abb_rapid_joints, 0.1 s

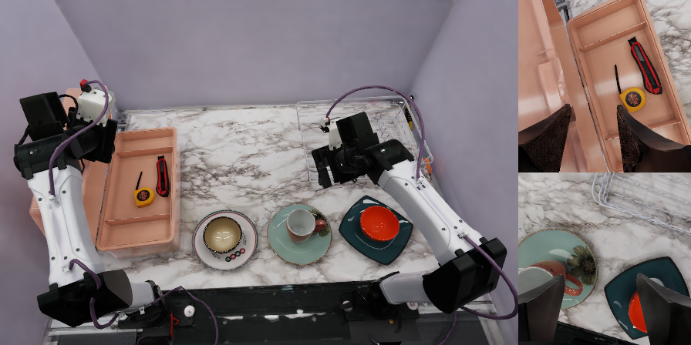R joints 21 78 77 -54 1 0, 300 -188 210, 53 20 -82, 36 -93 0, 76. L joints 19 78 98 -59 17 32, 332 393 337, 79 -1 -61, -22 -94 -27, 49. Camera -154 17 924, 55 -1 -84, -3 -100 -1
T_ROB_R: MoveAbsJ [21.1,77.9,77.1,-53.8,0.9,-0.1], vmax, fine, tool0;
T_ROB_R: g_MoveTo 75.6;
T_ROB_L: MoveAbsJ [18.7,77.9,97.9,-59.1,17.1,31.8], vmax, fine, tool0;
T_ROB_L: g_MoveTo 48.6;

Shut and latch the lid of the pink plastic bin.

T_ROB_R: g_MoveTo 76.1;
T_ROB_L: MoveAbsJ [21.6,79.6,101.1,-56.1,18.5,29.9], vmax, fine, tool0;
T_ROB_L: g_MoveTo 49.5;
